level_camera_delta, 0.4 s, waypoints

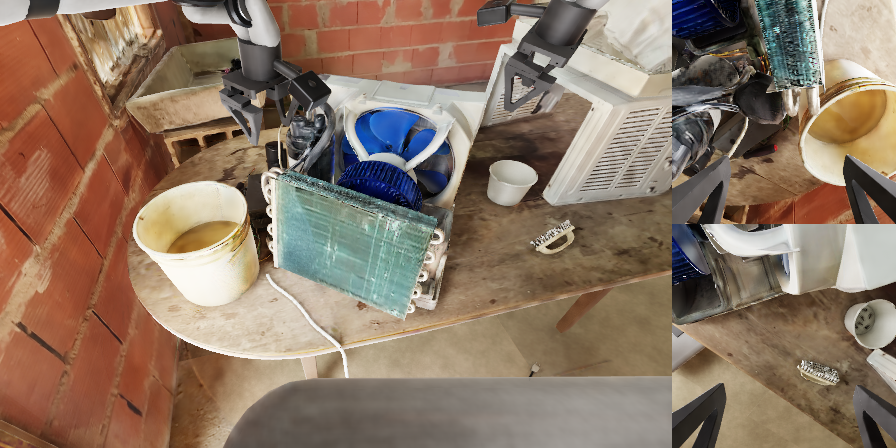R 290 234 524, -9 97 22, 60 -12 79, 80. L -114 271 492, -6 100 3, -60 -1 -80, 71. Base. Camera 612, -2 71 70, 100 2 0

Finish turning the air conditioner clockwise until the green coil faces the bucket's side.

R513498491496522509501 L535497508496535507501 B500500500
